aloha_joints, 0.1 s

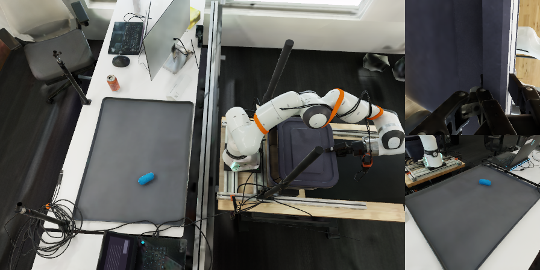R joints 21 -54 144 -67 13 48 -107, -464 20 246, 91 1 -42, 42 -2 91, 29. Camera 162 598 1485, 2 -45 -89, -100 -7 1
[0.367, -0.941, 2.520, -1.163, 0.227, 0.836, -1.861, 0.33]

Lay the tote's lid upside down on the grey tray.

[0.418, -0.769, 2.479, -1.261, 0.183, 0.809, -1.875, 0.00]
